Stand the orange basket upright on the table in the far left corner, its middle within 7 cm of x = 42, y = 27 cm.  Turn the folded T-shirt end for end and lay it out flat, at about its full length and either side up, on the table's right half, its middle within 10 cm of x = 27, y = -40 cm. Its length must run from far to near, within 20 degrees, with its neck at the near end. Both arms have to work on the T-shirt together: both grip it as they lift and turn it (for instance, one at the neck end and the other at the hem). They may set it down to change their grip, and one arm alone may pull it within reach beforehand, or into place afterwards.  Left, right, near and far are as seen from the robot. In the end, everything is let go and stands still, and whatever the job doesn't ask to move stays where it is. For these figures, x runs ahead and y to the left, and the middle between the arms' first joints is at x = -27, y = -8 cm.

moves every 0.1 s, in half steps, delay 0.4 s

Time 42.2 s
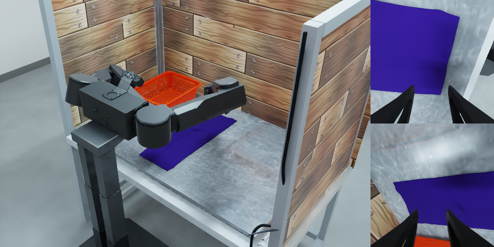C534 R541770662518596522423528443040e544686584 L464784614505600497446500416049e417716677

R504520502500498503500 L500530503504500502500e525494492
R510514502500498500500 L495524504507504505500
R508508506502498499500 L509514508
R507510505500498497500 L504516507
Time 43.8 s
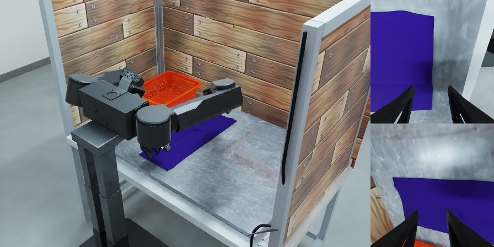C534 R542774664522595522432531433040e541689588 L463794606500600500437500422049e431718672

hold
hold
L500512500
L501520502
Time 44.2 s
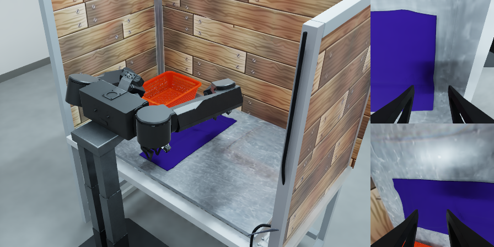C534 R542774664522595522432531434040e541689588 L463794607500600501437500422049e431719672

L498524501
L501520502
L501512502e489516499
L500510500e487518500
L502512499
L505512503
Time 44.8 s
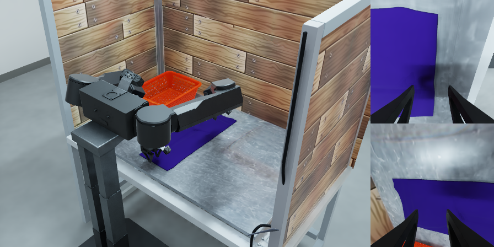C534 R542774664522595522432531434040e541689588 L463798607500600501438501422049e431720671

L507510505
L504508505
L504506507e488508502
L504504507
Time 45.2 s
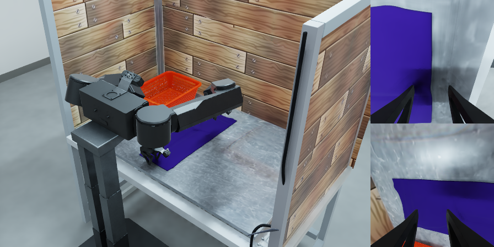C534 R542774664522595522432531434040e541689588 L462800606500600500436500423049e430724671

L504504505
L501504504
L501504504
L501504504
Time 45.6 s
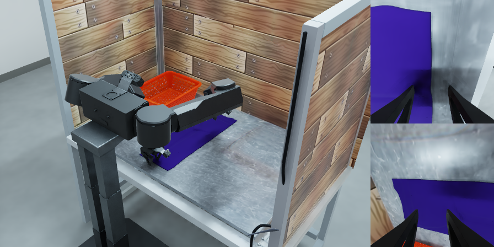C534 R542774664522595522432531434040e541689588 L463801606500600501436501423049e430724670

L501504504
L501504504498498501460
L501504504498498501460
L498502504500498503464
L495504504500496503484
L497506505501496502492
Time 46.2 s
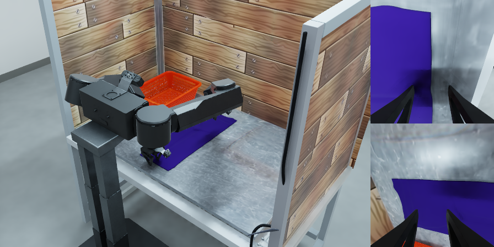C534 R542774664522595522432531434040e541689588 L463801606501600500436501423042e430725670

L497504505501496502492
L497504505501498502492
L497504505
L497502505
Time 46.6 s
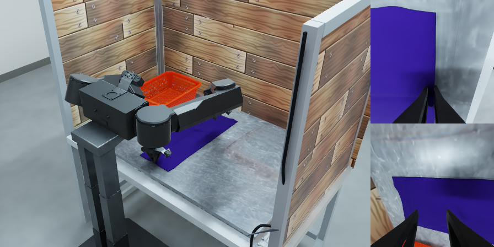C534 R542774664522595522432531434040e541689588 L464801606501600500436501423008e430725670

L497502505
L497502505
L497502505
L498502504
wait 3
R498514504498498501500 L503480485497502503492
R498528507497498503500 L509458467494504505492
R498540510495500504500 L519436451491508505492
R498546507495500504500 L527424441489512499492
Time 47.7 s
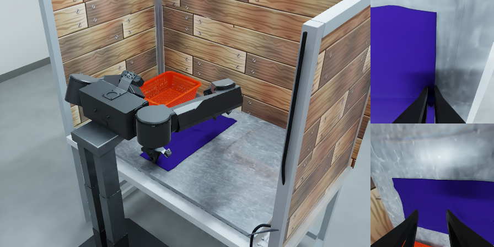C534 R542774664522595522432531434040e541690588 L464801606501600500436501423008e430725670

R504538507496502501500 L527408439489516493492
R505532506 L514404442491514495492e564434489
R502524506498502501500 L509418448491514492492e564428489
R500526503497500503500 L504416455495518491492
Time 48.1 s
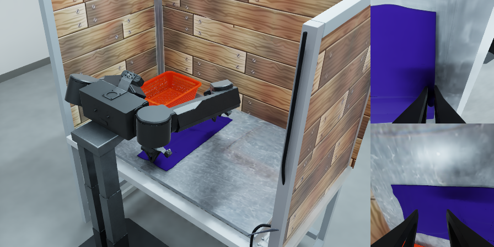C534 R541779666519596521433528432040e539692590 L462798604491600498439493421009e432724670

R501528504497502503500 L489422449493514498492
R502528506496502501500 L491420445492514496492e546444483
R500518503 L500438459492514494492e548432483
R503514503 L504444473497516490492
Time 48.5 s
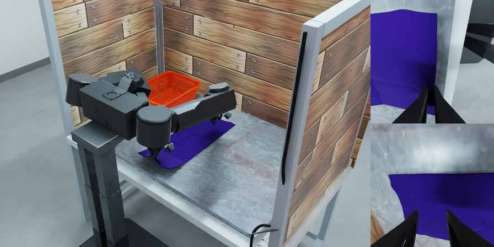C534 R541785668517597520432526431040e535697594 L464784596489599494437489423008e441715668

R504512502 L491454476497512497492
R500516500498500501500 L486454467495512497492e533448483
R494516499 L494454468495512494492e536438481
R497512500 L499456483501516492492
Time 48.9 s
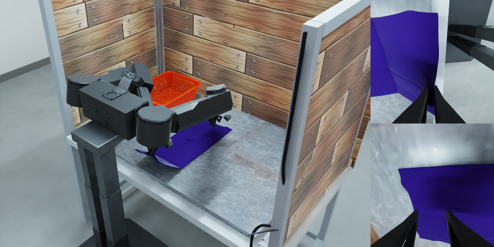C534 R541788669517597518431524431040e533700596 L463775590488599491436485425008e447708666

R500510500 L491468479497512497492
R500510500 L488470476495510497492
R499512498 L492466475496512495492e524456482
R496512498497500503500 L491466476496512495492e527448480
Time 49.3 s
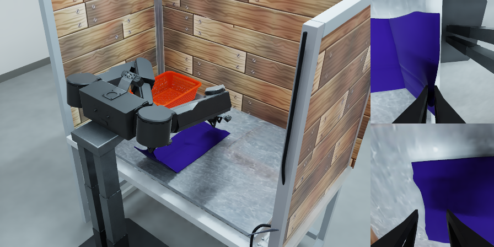C534 R541790669516597518431524431040e531701597 L462770588487599490435484426008e450701664

R499510498 L497468484501514492492
R498506501 L488480486500510497492
R499504498 L487484485497510497492
R497504497 L489484483497512497492
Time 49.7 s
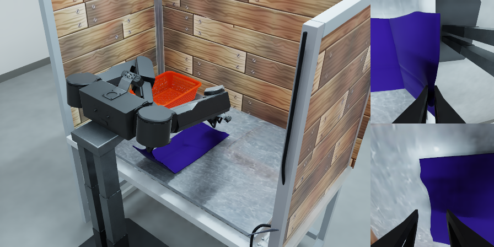C534 R542791669516597518431524431040e531702598 L462768586486598487435481426008e452699663

R497504497 L488484486497510497492
R497504497 L488484486497510497492
R499504498 L488484486497510497492
L494486489500508497492
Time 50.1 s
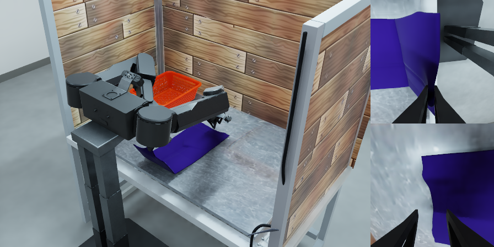C534 R542791670515597517431523431040e530702598 L462766585487598488435482426008e453695662

L501490494
L500494497
hold
hold
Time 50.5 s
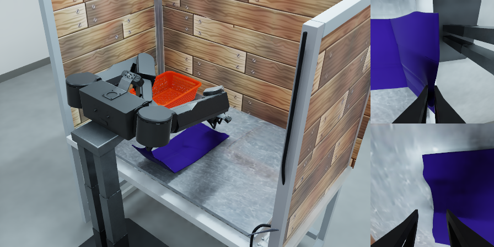C534 R542792669515597517431523431040e530703598 L461765584486598488432482429008e454695662

hold
hold
hold
R490510503500496500500
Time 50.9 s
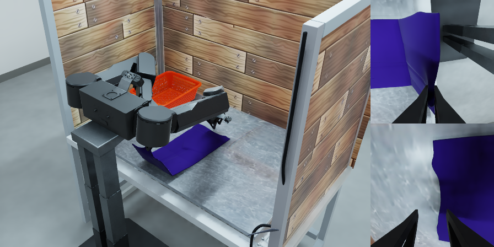C534 R542792669515597517431523431040e529703599 L460764584487598488431483430008e455694661

R482520507500492497500
R478524505499492498500
R480522504498494501500
R493514504499496498500
R504512502
R504514502
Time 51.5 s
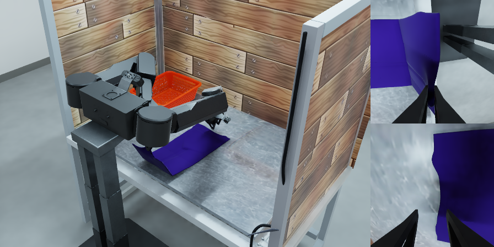C534 R539794670515597517433523429040e528704600 L461764584487599488431483430008e455693661

R502518499
R503518497
R503510497
R504506499
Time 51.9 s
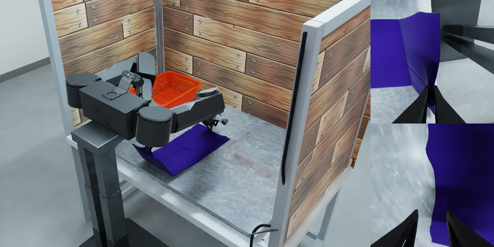C534 R537797671514597517435523427040e525706601 L461764584487599488431483430008e455693661

R503506497
R503506497
R502504496
R502504496
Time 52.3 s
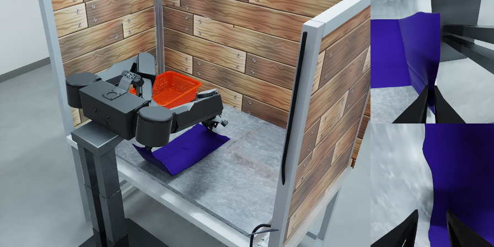C534 R537799671514597517435523427040e523708602 L461764584487599488431483430008e455693661

R502504496
R502504496
R502504496
R500504497
R500504497
R500504497
R500504497
R500504497
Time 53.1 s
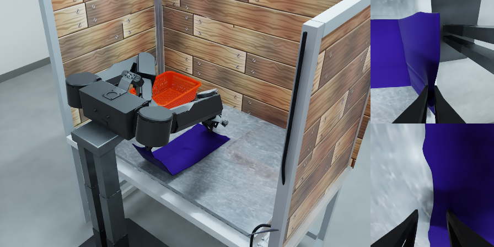C534 R537799671515597517435523427040e523708602 L461764584487599488431483430008e455693661

R500502497
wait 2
R499506498500500500461
R499510498500500500461
R499508498500500500475
R497508497500500500493
R499504498500498500493
R497504497498498501493
hold
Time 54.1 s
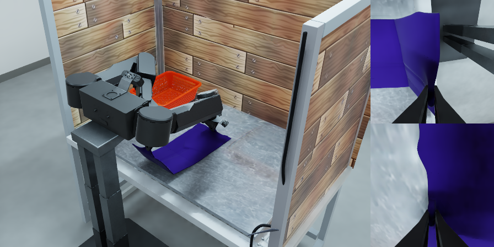C534 R538800671515597518435523428009e523708602 L461764584487599488431483430008e455693661

hold
hold
hold
hold
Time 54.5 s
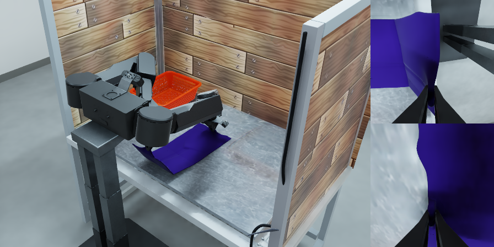C534 R538800671515597518435524427009e523708602 L461764584487599488431483430008e455693661

hold
R499472498 L500502500
R502444499 L498504501500502500492
R498438504 L498504501
R521418506506504501493 L494506505500504500492
R532404504507510499493 L489506509500506500492e498484501
R532396507508510501493 L487508513500508500492e497480503
R538400499507514502493 L482506523503512500492
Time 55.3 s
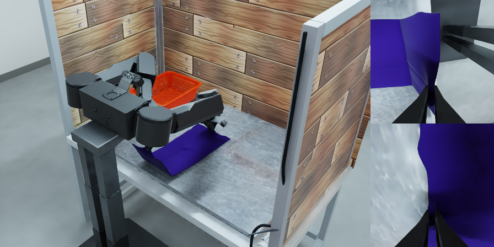C534 R536799669515598515436521426008e525707601 L461764583487598488431483430008e455693661

R540408492507516502493 L476508525501514502492
R545412486508518501493 L476508528500516500492
R536428493508514501493 L486504524502508499492
R534430490508514501493 L485504528502510499492
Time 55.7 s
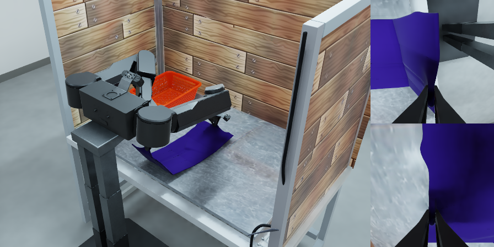C534 R541788667517598513432521430008e532699596 L459765584487598488426482435008e455691661

R537432482506518501493 L480504535500520500492
R548424473507522502493 L476506543501518502492
R544430487510518499493e535470455 L487506531502510499492e465504524
R539440481510518499493e536476449 L488506536502512499492e458506527
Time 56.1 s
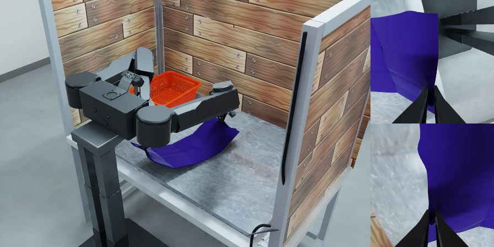C534 R548779662519598511425522438008e540693590 L455765587485598490419482443008e452688663

R534452469507522502493 L483506542498518501492
R542456457507524502493 L487508550498518501492
R547454453508528501493 L496508561502518499492
R540454451510530502493 L504506567503516497492e437496531
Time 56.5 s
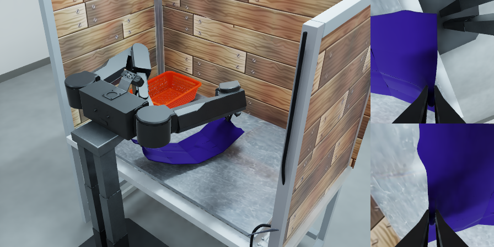C534 R556773655520598509417521449009e546690582 L452765593485599493412483456009e446684667

R532452460510524502493 L503508563504514499492e439508530
R529454457508524501493 L509508558499514498492
R529458450507528499493 L509510560498518501492
R524460457508524501493 L510510562502512499492
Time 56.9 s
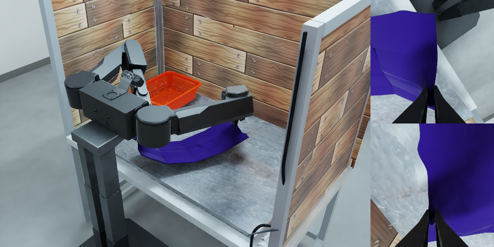C534 R564772642521598504408521468008e553690571 L447765603482598496404482477008e437682672

R521458454508526501493 L515508571504514499492e454504517
R517458449508528501493 L513508575503520503492e454512517
R514458457510522499493 L520510561499510498492
R513460453508524501493 L521514563500512500492
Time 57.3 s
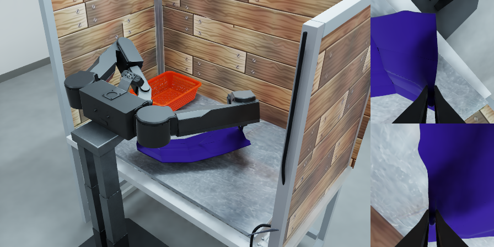C534 R569772632522598500404521483008e558689562 L447765611482598497402482491008e429681675

R506460448508528501493e511466444 L518512571500520503492
R505460459508524501493e507464452 L518510563501512502492
R506460454507522496493 L522510565501512502492e481524508
R498470444506530498493 L525510573501520504492e486532509
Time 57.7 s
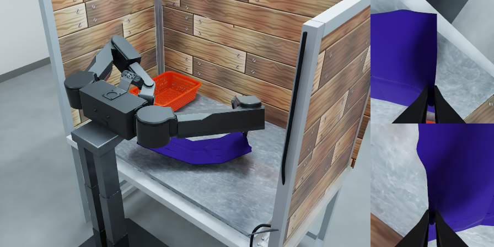C534 R572771618521598496402521504008e561688550 L449765624481598502402481512008e422680677

R495474450506524501493 L522514557498510504492
R492474452506522501493 L525514558501512504492
R482474447506528501493 L528512571502522506492
R481476456504522502493 L526514554498512504492
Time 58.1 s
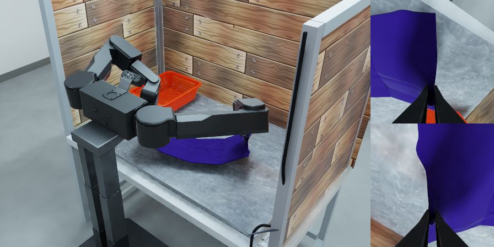C534 R572769609520598494405521521008e563686543 L453764635481598507406480528008e420680678

R477476457504522502493e501480460 L530512548500512503492
R469478453507528502493e499482462 L537502560504526505492
R474476462506518501493 L526488544502524506492
R470478457504520502493 L519494544505528509492e550410461
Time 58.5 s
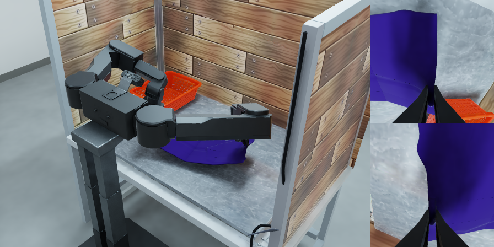C534 R570769597519598491411521540008e564686534 L457765647479597510412476542008e420684678

R459478456506528501493 L522500565510532509492
R465480467506522501493 L515498555510520509492
R461480472506520501493 L524504563511518507492
R450482468506528501493 L535508567508524506492e527494485
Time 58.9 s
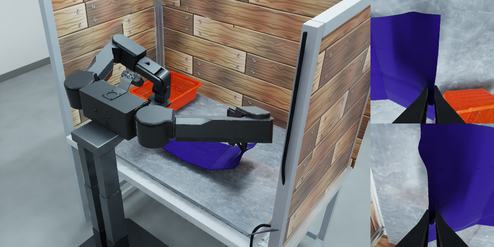C534 R565769588516598488419520555008e564685528 L465766656481597512420477555008e426676675

R458482478508520501493 L528498562511516507492e515504493
R456482479508520501493 L532502551505514503492
R444482474508530501493 L543508561508524504492
R452484483508520501493 L533504556509516505492
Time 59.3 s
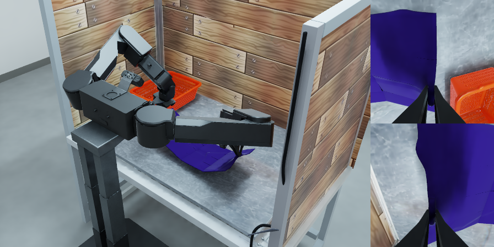C534 R558768578514598484431521570008e564687525 L471766664480596520435472571008e435665668

R449482488507520502493 L536500553510516502492e507518502
R442480483507528499493 L546500561511524501492e504524507
R455464499509528492493e497434518 L537510550506512501492
R445464499506536492493e493422532 L537512547507514499492
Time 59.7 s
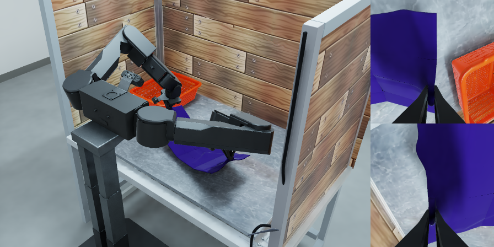C534 R548769572511598483445520581008e565691522 L479766672482595526450468580008e439665666

R428466500503540495493e490416550 L547508547508522501492e511530504
R446468504502534490493e490428547 L540508548508516501492e505536509
R457478502500528487493e492452540 L539512540504512499492
R441486497501526494493 L543508539507520499492
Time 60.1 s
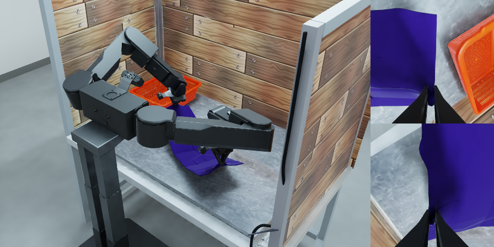C534 R536770566504599484458516589008e564686524 L489765679487593533468464588008e441667665

R442488499502516496493 L539508538508518501492e506534508
R440484506503516497493e499508521 L538512533508518504492e502544512
R431484511504520499493e504526520 L539522525500518500492
R426492512505518503493 L534514532506518501492
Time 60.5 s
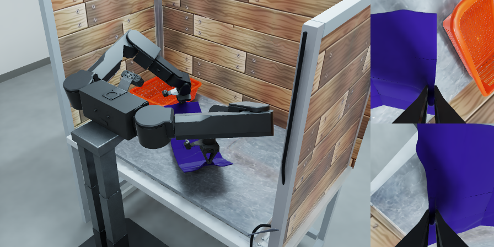C534 R524768565503598483481517597008e563679530 L497765684492592539481461590008e443670665

R426488515504516502493 L534506534508518501492
R426484520503520500493 L539510525508520501492e504538507
R423486517503516500493e494534552 L535512526508518501492e497548513
R426490520504516502493e492540556 L531526513497516497492
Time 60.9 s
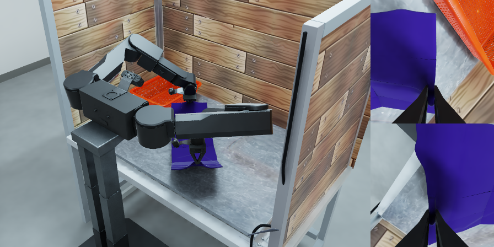C534 R512768565501598482499518598008e563682536 L506765687500591542499458591008e445675666

R417492522505520506493 L528520521504518499492
R422488526504518502493 L530512527506516501492
R422492526504516502493 L534522519506520501492e507546502
R424498527503516503493 L531534516508520501492e505558506
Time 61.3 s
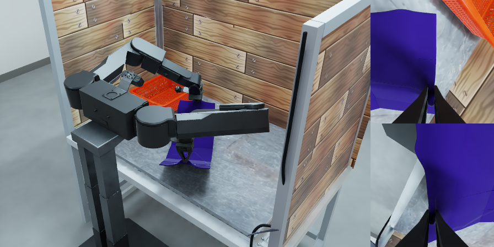C534 R499768568499598482518518597008e562687546 L516765687509589545516454587008e447678665

R424502527503516503493e456524597 L524550504497514500492
R450496521504508502493e466496572 L510534515501508502492
R455500514501504502493 L517530517504508499492
R448510522503516500493 L525542518504514499492e521540488
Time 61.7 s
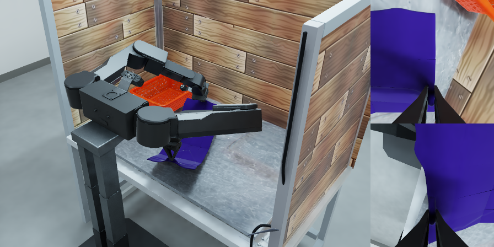C534 R483770573495599483538517591008e558696561 L526766687519587545533451581008e450683664

R428516526501518502493 L524560514505516503492e529552481
R443510519500508503493e451520567 L510558512501506502492
R461514522504508502493e460506549 L507560518501504502492
R472524529506510498493 L512564524503508500492
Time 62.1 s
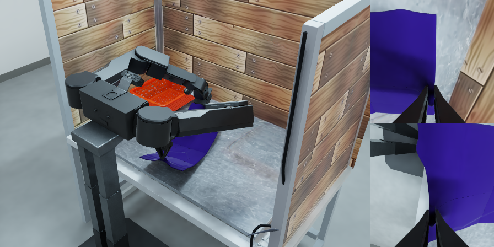C534 R475772577493599485547516587009e552701573 L530771686525587543541451577008e451688663

R468526521503506497493 L510564525505504503492
R473526515502504499493 L497572521504500505492
R483522511503502500493 L495562525505498503492
R492518512 L490550529505496503492
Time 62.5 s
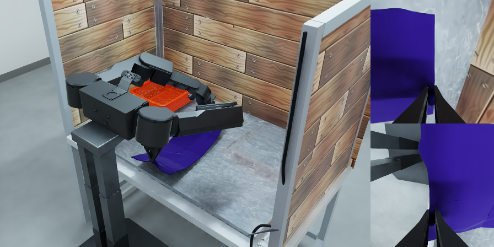C534 R464776579490598485556518581009e543709584 L535780685530587539549451572008e456695660

R495510509 L491536526504494502492
R496508511 L489532522504496502492
R495506512 L488532520
R495508509503500497493 L487534519503496503492
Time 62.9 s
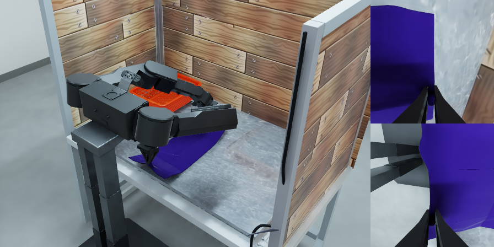C534 R460782580490598485558518579009e539715587 L538790685531587538552451570008e461702655

R495506512 L487534516
R496504511 L488532517505496503492
R497504513 L487532516505498503492
R497504513 L487532516
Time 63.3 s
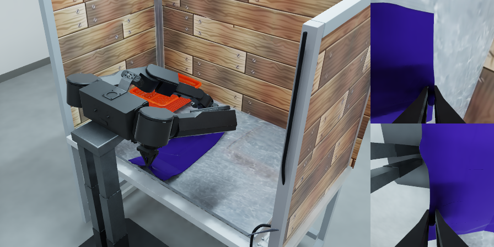C534 R459784580490598485559518579009e538717588 L539794686531587538552450570008e463706652

R497502513e500506497 L484526516
R497498513e502502499 L484520516
R497496513 L485518513
R503494516 L486516514
